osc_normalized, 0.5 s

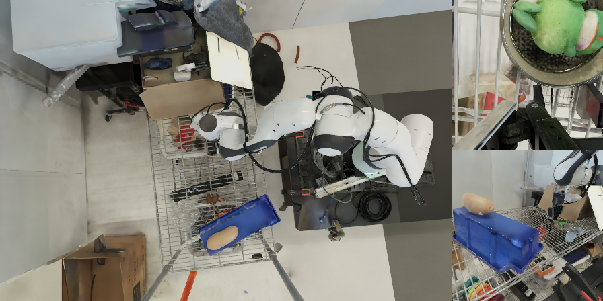R 678 -130 23, -4 1 -100, -21 98 2, 41. Camera 633 78 1524, 0 -9 -100, -100 4 0

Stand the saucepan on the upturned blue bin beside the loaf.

[0.000, -0.002, 0.019, 0.003, 0.001, -0.002, 1.00]
